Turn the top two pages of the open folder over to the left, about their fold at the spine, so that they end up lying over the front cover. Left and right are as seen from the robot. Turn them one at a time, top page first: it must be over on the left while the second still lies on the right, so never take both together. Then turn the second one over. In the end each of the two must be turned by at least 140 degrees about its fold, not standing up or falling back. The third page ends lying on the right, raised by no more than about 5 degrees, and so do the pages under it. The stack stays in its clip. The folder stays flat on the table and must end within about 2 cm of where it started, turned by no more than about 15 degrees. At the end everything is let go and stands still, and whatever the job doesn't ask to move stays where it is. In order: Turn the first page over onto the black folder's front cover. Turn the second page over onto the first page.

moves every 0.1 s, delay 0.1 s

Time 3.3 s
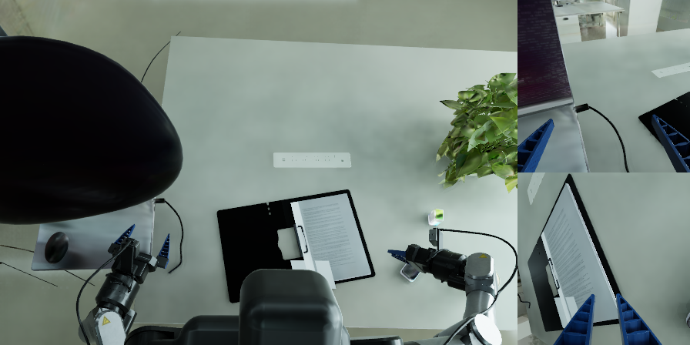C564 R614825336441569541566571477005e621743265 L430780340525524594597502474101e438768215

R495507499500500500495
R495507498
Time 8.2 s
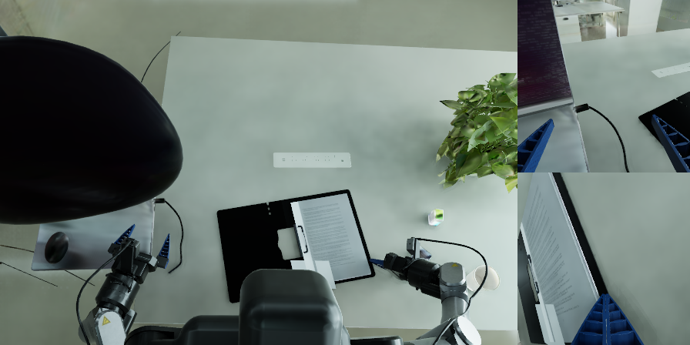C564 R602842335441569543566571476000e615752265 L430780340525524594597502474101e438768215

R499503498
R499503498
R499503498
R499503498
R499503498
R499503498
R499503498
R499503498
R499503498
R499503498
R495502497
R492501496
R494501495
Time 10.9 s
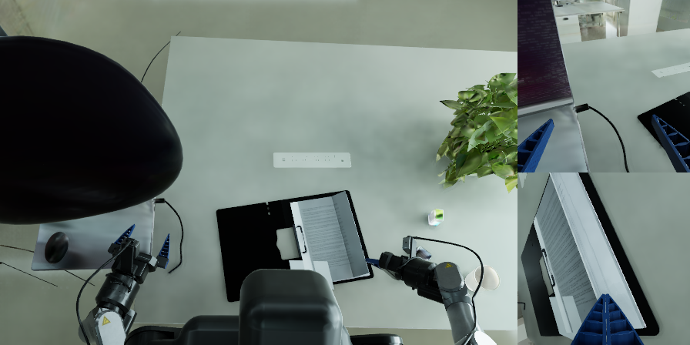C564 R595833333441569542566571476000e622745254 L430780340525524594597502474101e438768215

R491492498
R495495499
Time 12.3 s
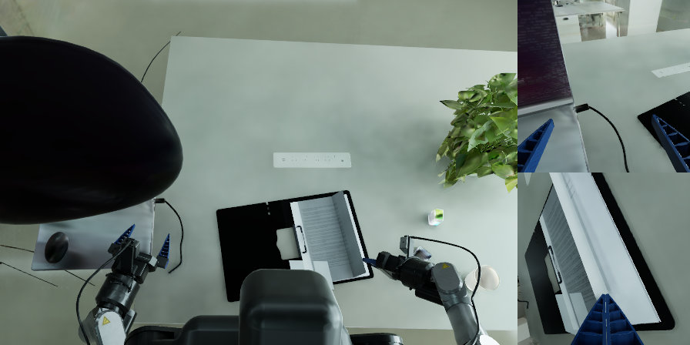C564 R593831333441569542566571476000e623743253 L430780340525524594597502474101e438768215

R492507496505495506500
R492511496506495509500
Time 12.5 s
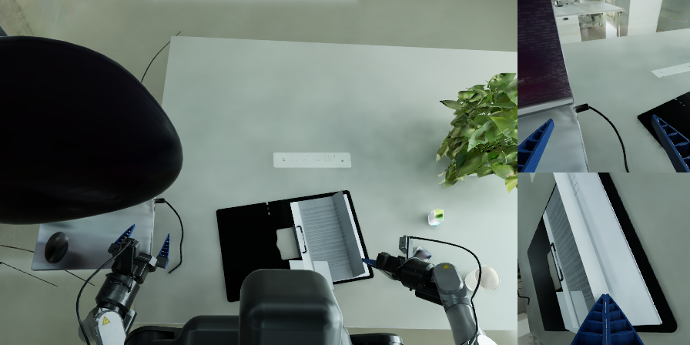C564 R592831332438566542565573481000e621745253 L430780340525524594597502474101e438768215

R493512499507494510500
R495510502506495508500
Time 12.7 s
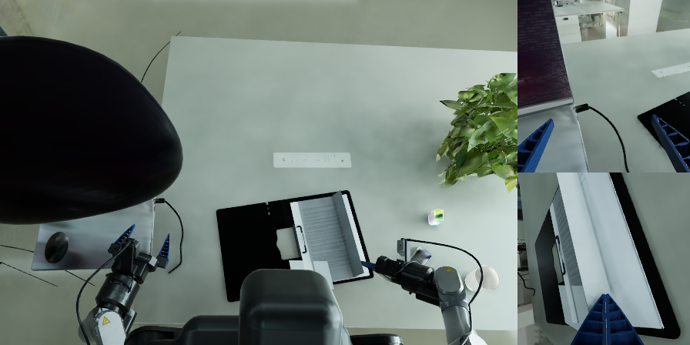C564 R590835330430558542560579490000e616752258 L430780340525524594597502474101e438768215

R495509504501501505500
R496511503496504504500
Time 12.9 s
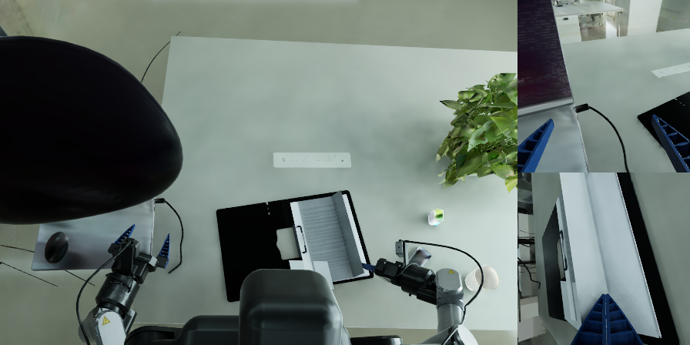C564 R589836331428555542557582491000e613755262 L430780340525524594597502474101e438768215

R496513498494504503500
R491509498500499501500
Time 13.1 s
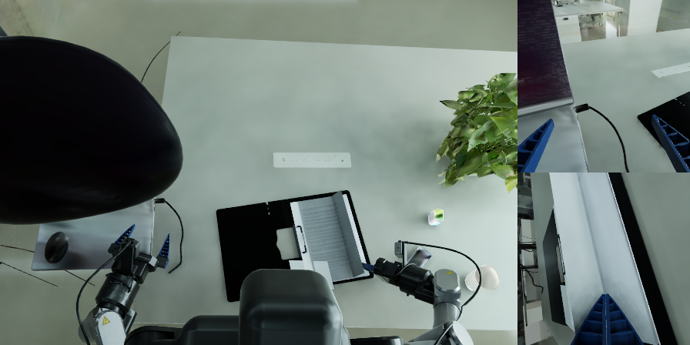C564 R589838331428554543555583487000e611756263 L430780340525524594597502474101e438768215

R487505497505495499500
R487503497505496499500
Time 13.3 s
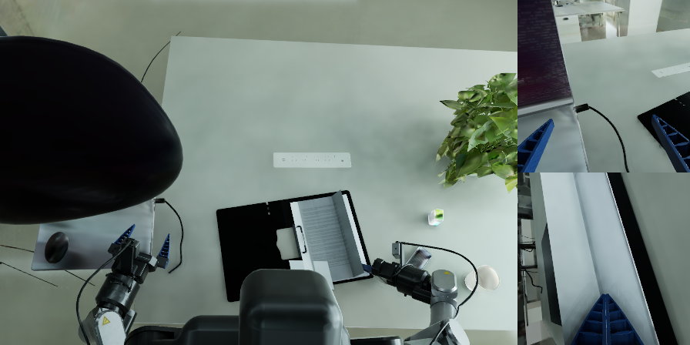C564 R587840331427554542555583490000e610757264 L430780340525524594597502474101e438768215

R488500496501499501500
R487498495497500504500
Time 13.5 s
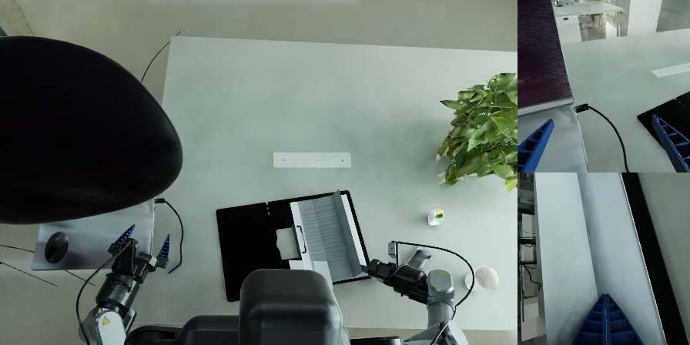C564 R583840331426553542555583493000e610758263 L430780340525524594597502474101e438768215

R488497495497500504500
R488495496494502507500
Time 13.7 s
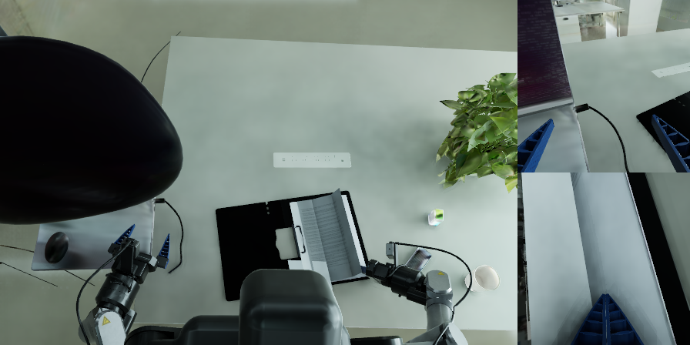C564 R581839331425551541553585491000e610758262 L430780340525524594597502474101e438768215

R488493495491503510500
R489492496494501507500
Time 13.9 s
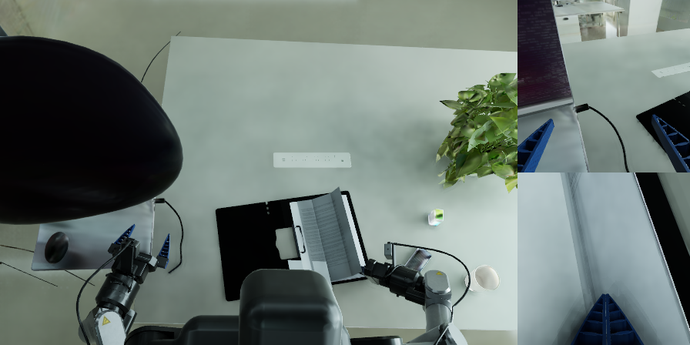C564 R579837330422548540546587484000e610758262 L430780340525524594597502474101e438768215

R490491497
R491490496
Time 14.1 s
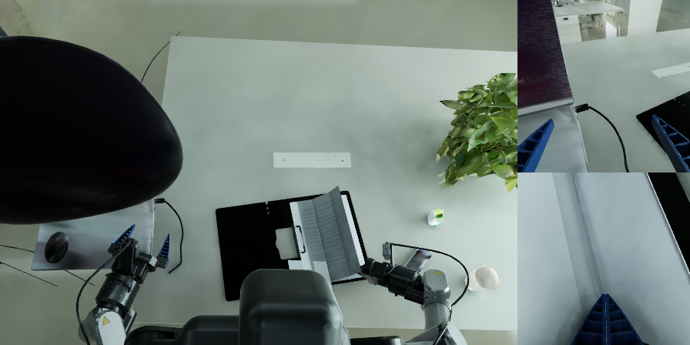C564 R576835330421547539544588483000e610758261 L430780340525524594597502474101e438768215

R494493496
R494492497
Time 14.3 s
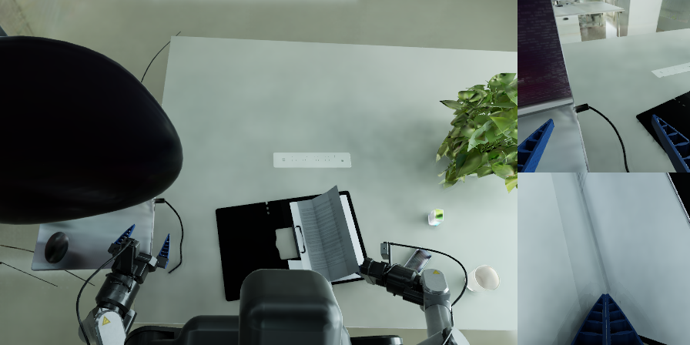C564 R574834329421547539544588483000e612757258 L430780340525524594597502474101e438768215

R493491497
R492490496
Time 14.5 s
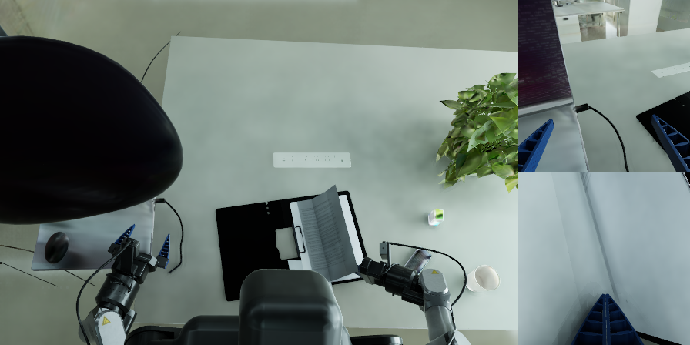C564 R573832329421547539544588483000e613756257 L430780340525524594597502474101e438768215

R495493496
R495492496
